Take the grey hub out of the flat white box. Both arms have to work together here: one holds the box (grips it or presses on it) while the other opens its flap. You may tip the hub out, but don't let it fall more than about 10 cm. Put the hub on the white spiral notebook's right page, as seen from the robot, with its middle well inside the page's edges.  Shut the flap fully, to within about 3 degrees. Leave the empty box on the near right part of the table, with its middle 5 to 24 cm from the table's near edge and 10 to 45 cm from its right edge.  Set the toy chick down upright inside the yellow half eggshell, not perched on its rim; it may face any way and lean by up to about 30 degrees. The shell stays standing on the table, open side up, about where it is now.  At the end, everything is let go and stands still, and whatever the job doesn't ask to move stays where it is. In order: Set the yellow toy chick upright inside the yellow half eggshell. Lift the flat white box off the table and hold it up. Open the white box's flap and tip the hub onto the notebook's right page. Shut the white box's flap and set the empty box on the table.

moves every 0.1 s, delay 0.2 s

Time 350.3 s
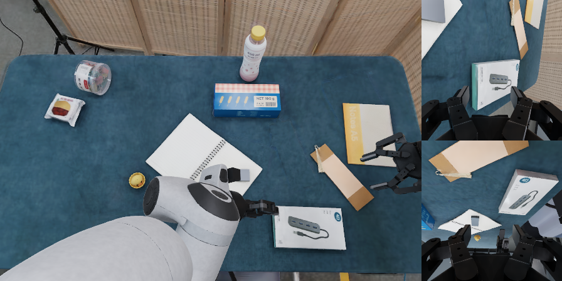C568 R592668295428569490514500401060e577553227 L533685274574567500567426500060e453549220

hold
hold
hold
hold
hold
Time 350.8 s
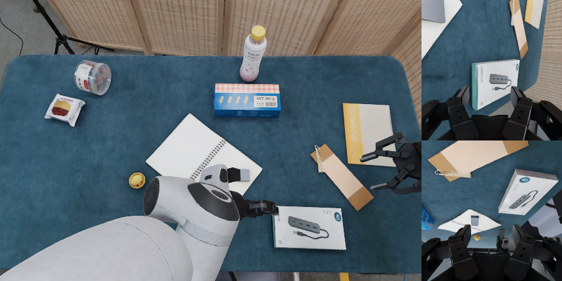C568 R592668295428569490514500401060e577553227 L533685274574567500567426500060e453549220

done
